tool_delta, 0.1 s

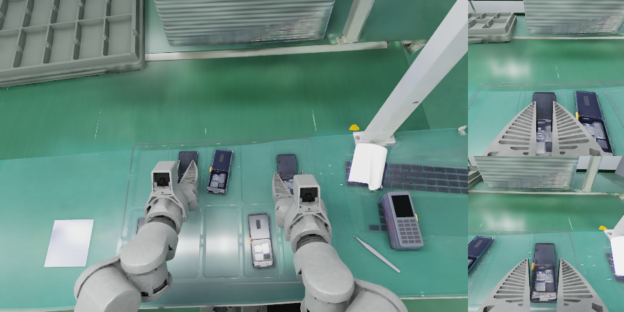R 105 688 234, -2 66 75, 100 0 2, 56. L -162 698 274, 0 65 76, 100 0 0, 27. Camera 732, -5 92 39, 100 5 0

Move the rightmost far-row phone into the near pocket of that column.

R504499500500501500499 L500501499500500500502
